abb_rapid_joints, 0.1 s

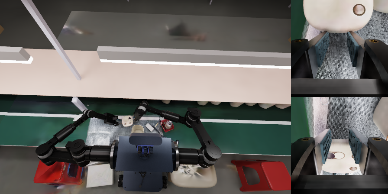R joints -14 105 -55 -94 -70 -34, 374 110 102, -6 30 -95, -98 -20 -1, 28. L joints 24 4 -114 71 -50 -116, 343 252 93, 11 -52 -85, -98 -21 1, 29. Camera -90 9 1422, 48 0 -88, 3 -100 2
T_ROB_R: MoveAbsJ [-14.3,104.8,-54.7,-94.2,-70.0,-33.9], vmax, fine, tool0;
T_ROB_R: g_MoveTo 28.4;
T_ROB_L: MoveAbsJ [24.3,4.3,-113.7,71.2,-50.3,-116.5], vmax, fine, tool0;
T_ROB_L: g_MoveTo 28.8;

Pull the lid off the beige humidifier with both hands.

T_ROB_R: MoveAbsJ [-16.5,105.5,-53.1,-95.8,-69.0,-34.9], vmax, fine, tool0;
T_ROB_R: g_MoveTo 29.5;
T_ROB_L: MoveAbsJ [23.7,8.3,-113.0,77.5,-51.7,-122.7], vmax, fine, tool0;
T_ROB_L: g_MoveTo 29.9;
